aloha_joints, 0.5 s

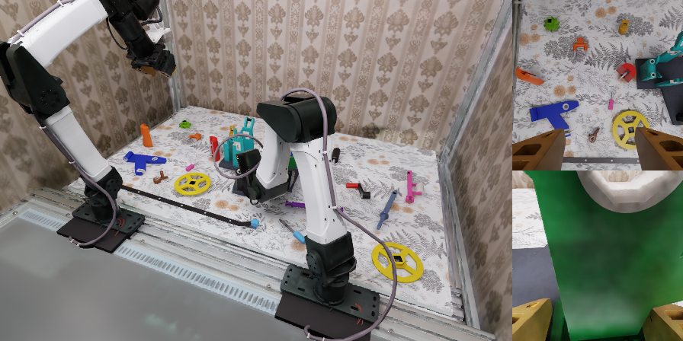R joints 54 115 36 48 53 25, 337 -72 45, 95 -7 -31, -6 -100 2, 63. L joints -11 76 100 -81 -5 -9, 283 272 331, 54 0 -84, 2 -100 1, 51. Camera -405 -304 598, 76 31 -58, 38 -92 0
[-0.189, 1.324, 1.744, -1.422, -0.092, -0.163, 0.55, 0.936, 2.001, 0.633, 0.830, 0.933, 0.432, 0.67]

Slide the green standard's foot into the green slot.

[-0.189, 1.324, 1.744, -1.422, -0.092, -0.163, 0.53, 0.926, 1.953, 0.546, 0.862, 0.867, 0.424, 0.68]
